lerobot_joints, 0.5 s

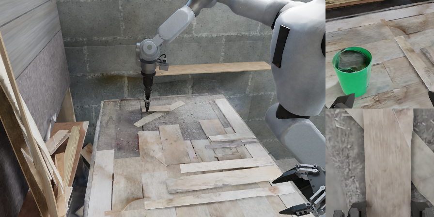R joints 43 64 -114 68 -18 44 -31, 584 -256 16, 5 0 -100, 3 100 1, 55. L joints 138 -58 -94 -125 -51 21 34, 276 450 155, 79 -21 -58, -24 -97 3, 90. Camera 581 867 639, -6 -87 -49, -100 6 1
{"right_j1.pos": 43.5, "right_j2.pos": 63.6, "right_j3.pos": -114.2, "right_j4.pos": 68.5, "right_j5.pos": -18.3, "right_j6.pos": 43.5, "right_j7.pos": -31.1, "right_grip.pos": 62, "left_j1.pos": 138.3, "left_j2.pos": -58.5, "left_j3.pos": -94.2, "left_j4.pos": -124.7, "left_j5.pos": -50.9, "left_j6.pos": 20.6, "left_j7.pos": 34.1, "left_grip.pos": 100}

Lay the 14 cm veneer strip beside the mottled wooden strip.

{"right_j1.pos": 49.3, "right_j2.pos": 63.5, "right_j3.pos": -115.8, "right_j4.pos": 70.7, "right_j5.pos": -15.3, "right_j6.pos": 45.8, "right_j7.pos": -32.6, "right_grip.pos": 48, "left_j1.pos": 138.3, "left_j2.pos": -58.5, "left_j3.pos": -94.2, "left_j4.pos": -124.7, "left_j5.pos": -50.9, "left_j6.pos": 20.6, "left_j7.pos": 34.1, "left_grip.pos": 100}
